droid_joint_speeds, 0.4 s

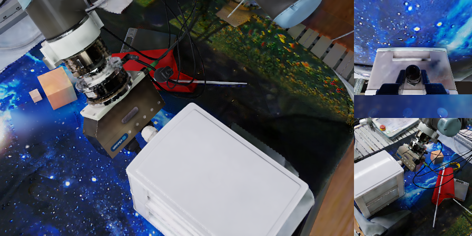R joints -20 -78 104 -103 -54 67, 550 117 82, 3 62 -79, -100 4 0, 25. Camera 775 327 754, -41 -28 -87, -61 79 4

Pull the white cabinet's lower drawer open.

[-0.04, 0.00, -0.03, 0.06, -0.01, -0.05, 0.87]
